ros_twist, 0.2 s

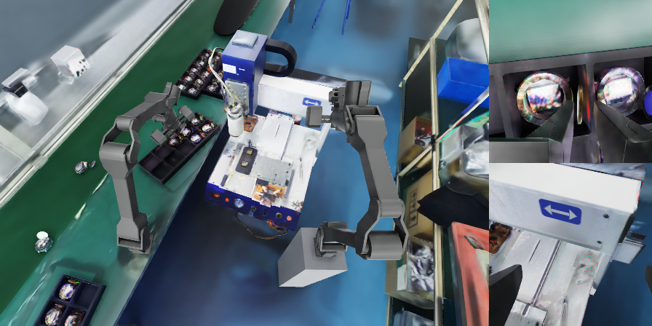R 354 -309 283, 76 0 -65, -1 -100 0, 86. L 447 251 55, 23 4 -97, 73 -67 15, 15. Camera -184 -42 875, 51 1 -86, 2 -100 0

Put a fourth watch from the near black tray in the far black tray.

right_twist: {linear: {x: 0.000, y: 0.000, z: 0.000}, angular: {x: 0.00, y: 0.00, z: 0.00}}
right_gripper: {position: 0.086}
left_twist: {linear: {x: -0.002, y: 0.001, z: -0.038}, angular: {x: 0.00, y: 0.00, z: 0.00}}
left_gripper: {position: 0.014}
